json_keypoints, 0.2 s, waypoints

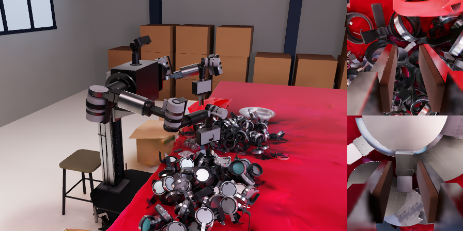R 493 -75 23, -1 12 -99, -68 -72 -8, 20. L 348 281 208, 0 0 -100, 50 86 0, 17. Camera 856 -1677 856, -32 88 -34, 94 34 0
{"right": {"points": [493.8, -89.0, 142.6, 506.7, -60.7, 25.0, 479.7, -89.3, 21.8]}, "left": {"points": [348.3, 280.7, 328.0, 357.4, 296.7, 207.9, 338.6, 264.4, 208.0]}}

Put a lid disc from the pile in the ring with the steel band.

{"right": {"points": [493.8, -88.7, 139.5, 504.5, -62.4, 21.7, 481.7, -87.0, 18.9]}, "left": {"points": [348.1, 280.7, 328.1, 357.4, 296.9, 208.1, 338.3, 264.2, 208.2]}}
